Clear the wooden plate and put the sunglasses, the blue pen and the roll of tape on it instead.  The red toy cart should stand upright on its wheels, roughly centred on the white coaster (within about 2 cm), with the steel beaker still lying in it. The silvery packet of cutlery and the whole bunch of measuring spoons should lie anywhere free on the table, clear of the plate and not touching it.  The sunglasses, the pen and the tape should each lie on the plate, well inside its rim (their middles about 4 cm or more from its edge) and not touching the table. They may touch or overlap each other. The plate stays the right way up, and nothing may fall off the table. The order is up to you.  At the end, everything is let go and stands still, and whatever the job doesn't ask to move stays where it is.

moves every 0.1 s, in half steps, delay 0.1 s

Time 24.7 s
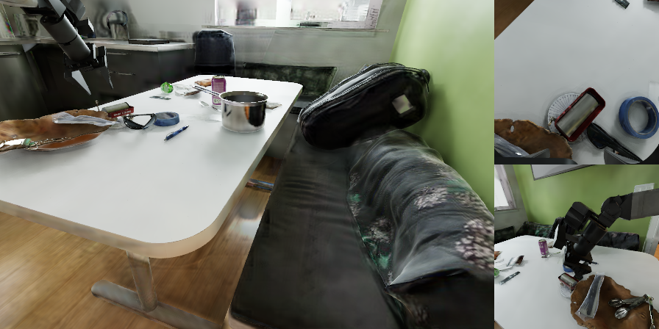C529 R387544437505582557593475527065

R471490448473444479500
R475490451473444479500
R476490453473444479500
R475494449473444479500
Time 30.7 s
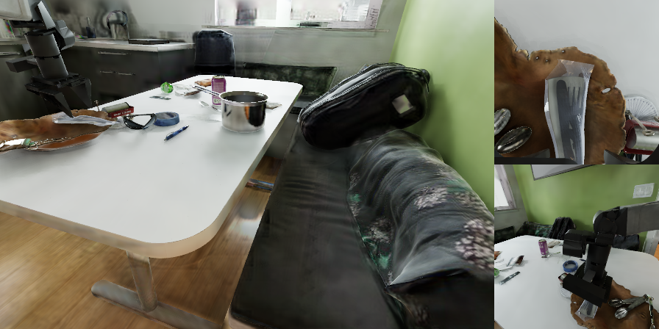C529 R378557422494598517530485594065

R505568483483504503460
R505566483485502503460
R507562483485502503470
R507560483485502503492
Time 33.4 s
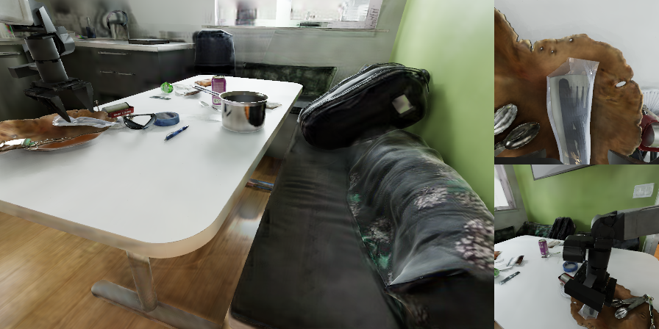C529 R380559418500599511533490594074

R496456501509500498500
R495464503509498498500
R498484502
R500506500
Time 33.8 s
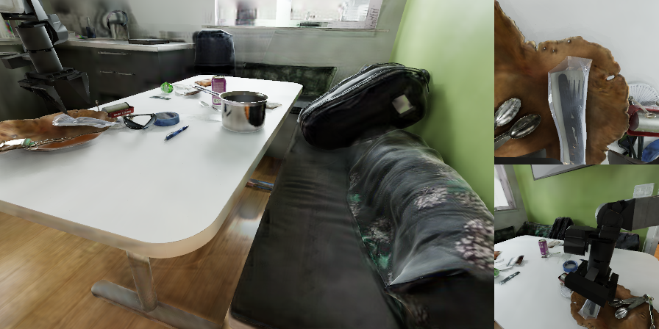C529 R379552418502599516533485593074

R500516498
R500518498
R500518498
R500516498
R500516498
R500514498
R500514498
R500510502
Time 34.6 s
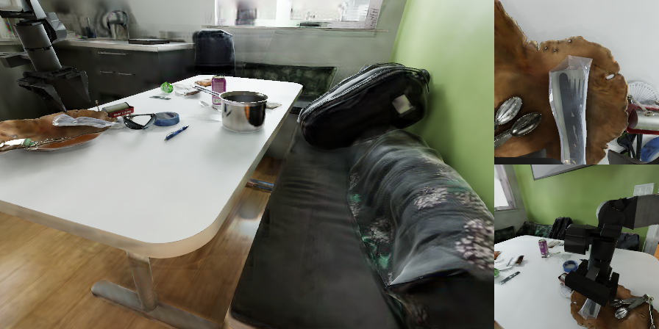C529 R379552418502599515533485593074

R499508504
R499506504
R499504504
R499498504
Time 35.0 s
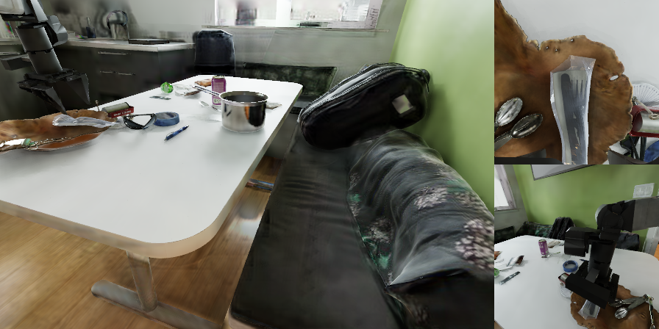C529 R379553418502599514533486593074

R499496504
R500496502
R500496502
R501502504504500501500
R502506509506502501500
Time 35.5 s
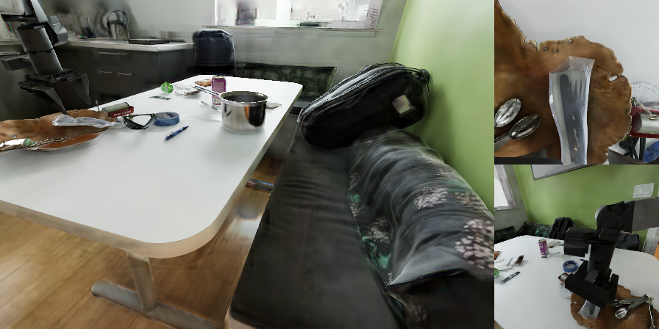C529 R379553418502599514533486593074

R504510509508502499500
R505508505506502499500
R506504501508502499500
R506492501510502500500
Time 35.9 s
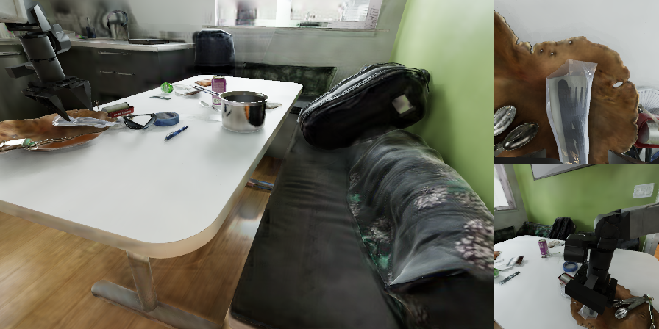C529 R379559418502599514533486593074

R508486499511502498500
R508476501513502498500
R509470504513502498500
R509464504513502498500
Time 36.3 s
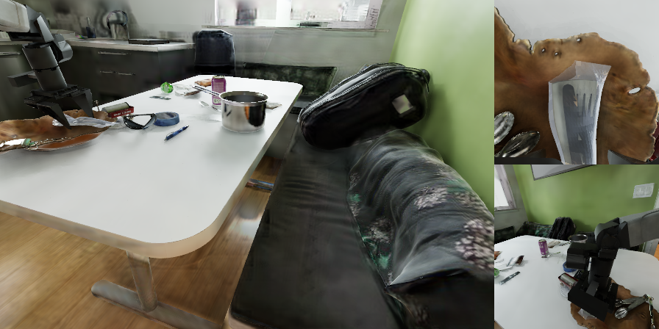C529 R379564417503599513533487594074

R509468506513502498500
R508474501511502498500
R508478501509502498500
R508480501509502498500
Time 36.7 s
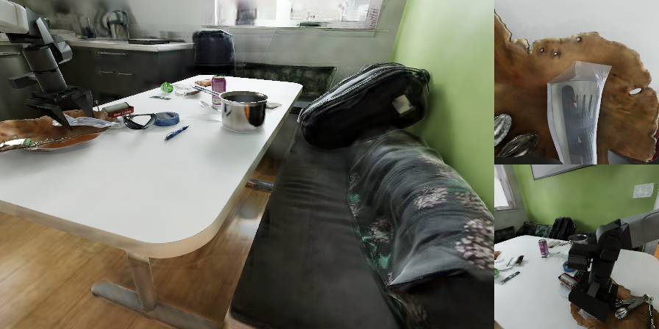C529 R380565417503599514533485593074

R508480503509502498500
R508484503509502498500
R508482503508502499500
R507484505508502499500
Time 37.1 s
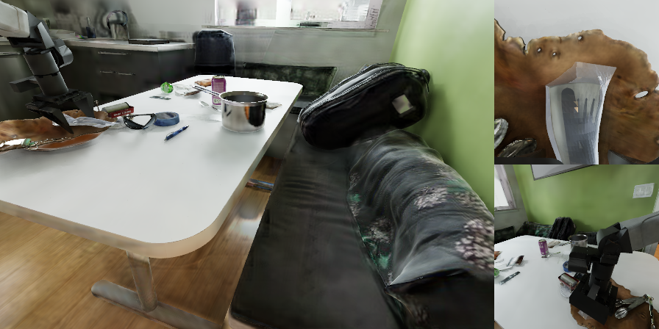C529 R380567417504599515533485593074

R507486505508502499500
R506488503506502499500
R506492499
R500500500500500500500
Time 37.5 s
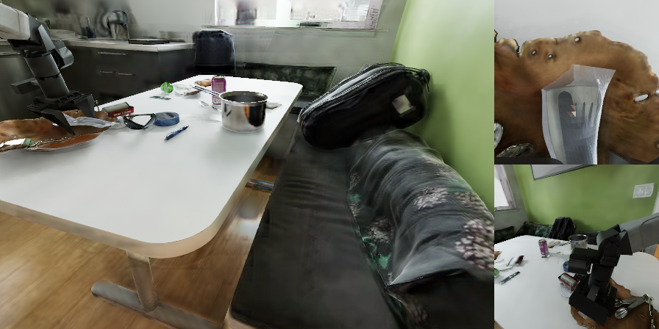C529 R380568418504599516533483593074

hold
hold
hold
R502498500500500500495
R502500500500500500495
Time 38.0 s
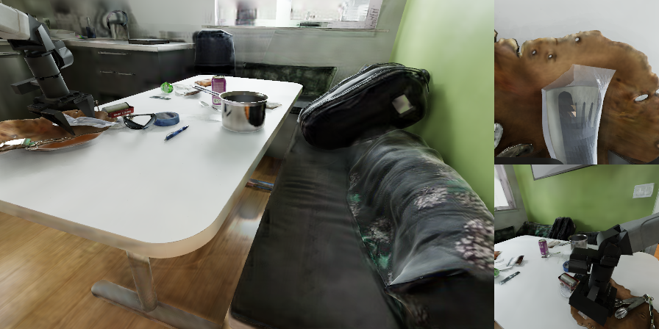C529 R380568418504599517533483593072

R502500500500500500490
R502500500500500500490
R502500500500500500490
R500500500500500500490
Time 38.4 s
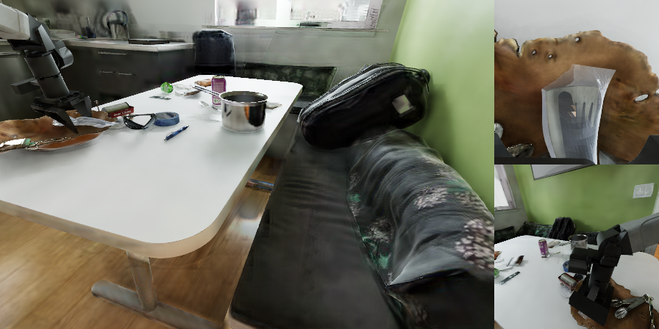C529 R380568418504599517533483593055

R500500500500500500490
R500500500500500500490
R500500500500500500490
R500500500500500500490
